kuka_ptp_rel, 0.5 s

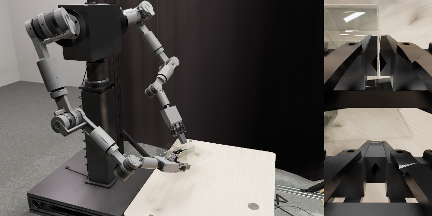R joints 112 -86 -73 -29 90 56 -121, 515 -164 92, 43 80 -42, 88 -48 0, 0. L joints 52 84 1 -79 3 62 89, 429 73 102, 55 -26 -79, 43 90 0, 2. Camera 849 -1408 860, -33 88 -34, 94 35 0

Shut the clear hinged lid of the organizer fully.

R: PTP_REL {A1 1.27, A2 2.04, A3 -2.21, A4 -2.80, A5 -2.51, A6 3.05, A7 5.45}
R: GRIP(0.5)
L: PTP_REL {A1 1.32, A2 3.04, A3 -0.14, A4 3.69, A5 1.32, A6 1.51, A7 -3.07}
L: GRIP(0.0)
